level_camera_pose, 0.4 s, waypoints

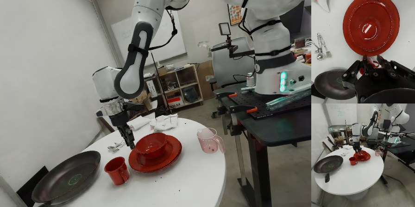R -224 334 572, -2 100 -3, 55 -2 -84, 41. Camera 455, -10 30 95, 95 31 0
R444583393498600497555498416041

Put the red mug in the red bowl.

R420585392501600494533494406050
